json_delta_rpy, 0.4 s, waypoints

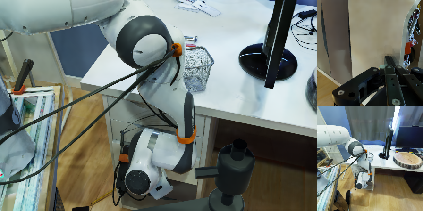R 376 249 -292, 25 70 -67, 25 62 74, 0. Camera 280 -536 708, 9 73 -68, 99 -12 0

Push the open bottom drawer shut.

{"arm": {"position": {"x": 10.1, "y": 17.9, "z": -11.0}, "rotation": {"roll": 0.0, "pitch": -0.2, "yaw": -1.5}}}
